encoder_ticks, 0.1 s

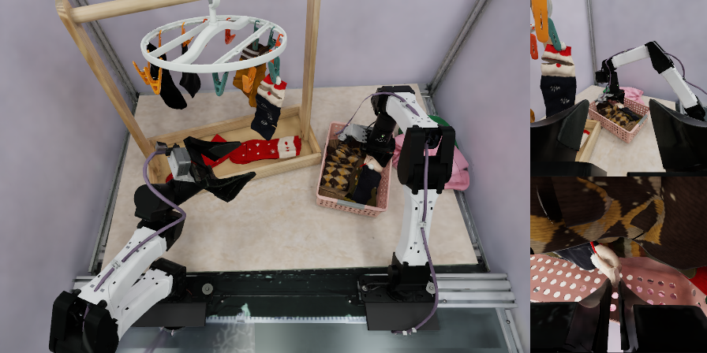R joints 1 131 109 -79 -5 -76, 387 -320 49, -21 9 -97, 95 -23 -22, 10. L joints -21 48 24 56 41 -23, 217 96 354, 38 -84 39, -92 -40 2, 84. Camera -158 16 955, 48 4 -88, 0 -100 -4
2056,3540,3292,1144,1997,1178,10,1809,2595,2324,2681,2517,1788,84

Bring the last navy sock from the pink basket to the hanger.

2055,3515,3319,1120,1984,1180,0,1809,2595,2324,2681,2517,1788,84
